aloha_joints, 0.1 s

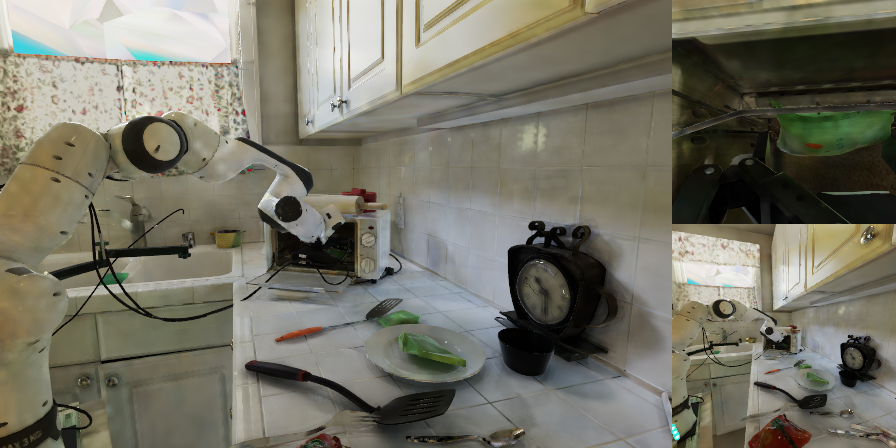R joints 30 34 -13 -90 113 166 -111, 802 249 83, 76 43 -49, -50 87 1, 81. Camera 113 -726 350, 56 81 -15, 82 -57 -2
[0.528, 0.599, -0.230, -1.572, 1.965, 2.901, -1.936, 0.93]

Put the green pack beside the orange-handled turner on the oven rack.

[0.532, 0.483, -0.244, -1.700, 2.132, 2.864, -2.129, 0.93]
